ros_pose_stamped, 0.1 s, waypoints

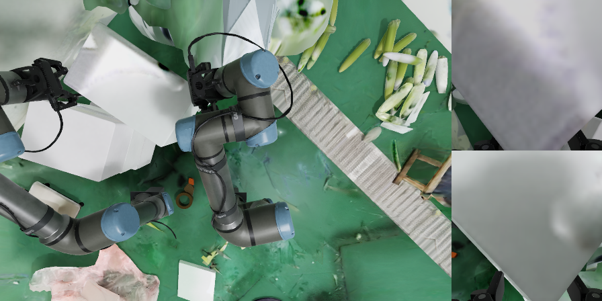R 553 -115 824, -4 56 -82, 98 18 7, 64. L 579 246 826, 21 -30 -93, -96 -25 -14, 62. Camera 452 -213 1565, -10 0 -99, 1 -100 0
right_pose: {position: {x: 0.5534, y: -0.1152, z: 0.8245}, orientation: {x: -0.603, y: -0.740, z: -0.214, w: 0.205}}
right_gripper: {position: 0.0643}
left_pose: {position: {x: 0.5795, y: 0.2457, z: 0.8263}, orientation: {x: 0.770, y: -0.610, z: 0.177, w: 0.052}}
left_gripper: {position: 0.0624}

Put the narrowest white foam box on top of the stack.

right_pose: {position: {x: 0.5529, y: -0.1023, z: 0.8276}, orientation: {x: -0.608, y: -0.735, z: -0.222, w: 0.200}}
right_gripper: {position: 0.0556}
left_pose: {position: {x: 0.5779, y: 0.2503, z: 0.8289}, orientation: {x: 0.762, y: -0.619, z: 0.183, w: 0.055}}
left_gripper: {position: 0.0537}
